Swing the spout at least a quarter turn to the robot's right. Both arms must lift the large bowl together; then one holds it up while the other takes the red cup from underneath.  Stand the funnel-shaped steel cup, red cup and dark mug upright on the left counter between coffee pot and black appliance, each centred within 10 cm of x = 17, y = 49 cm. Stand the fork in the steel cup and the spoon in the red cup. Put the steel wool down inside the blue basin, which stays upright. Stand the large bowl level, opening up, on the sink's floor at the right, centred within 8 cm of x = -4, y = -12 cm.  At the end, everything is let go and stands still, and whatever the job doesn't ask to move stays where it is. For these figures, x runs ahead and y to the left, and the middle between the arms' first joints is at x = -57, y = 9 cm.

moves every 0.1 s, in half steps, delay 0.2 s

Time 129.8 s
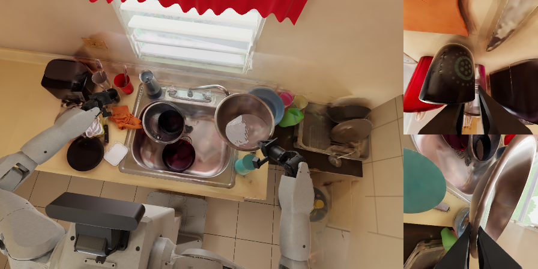C574 R566736308458569559465428560009e580724171 L367773390492568573402506483023e312710262

hold
L499490494
L500478488
L503454476498498499500
L503430469498498496500
L502410466496494488500
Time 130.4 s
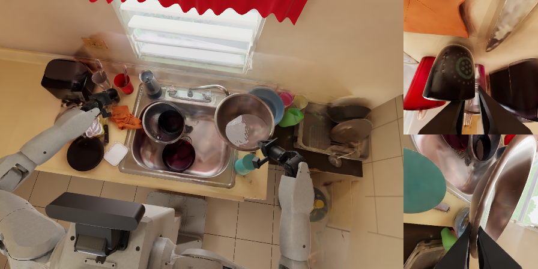C574 R566736308458569559465428560009e580724171 L367772388491568572402505483023e311709262

L500402465492492483500
L510418464489488477500
L523438463486486473500
L545464462484484469540
L563482459484486469540
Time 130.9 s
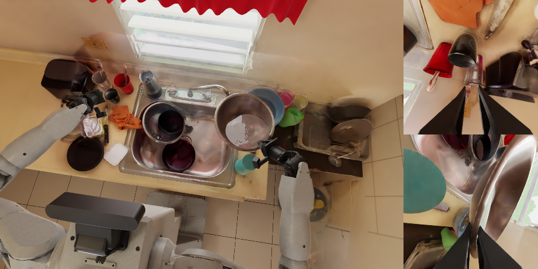C574 R566736308458569559465428560009e580724171 L369754379496575566405518474023e305701258

L570496459484486469531
L575504459483486471512
L553504472489492479500e513528501
L555500473491492480500e514530500
L562504465487488475500
